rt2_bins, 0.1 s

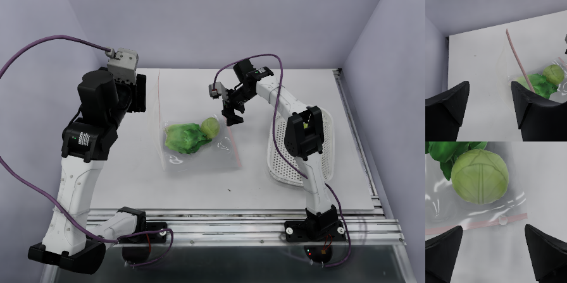R 434 -13 100, -4 64 -77, 100 9 2, 81. L 296 264 412, 95 -8 -30, -12 -98 -14, 55. Camera -196 51 972, 50 -1 -86, -1 -100 0

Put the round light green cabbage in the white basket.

0 128 128 128 128 128 129 7 128 128 128 128 128 128 85
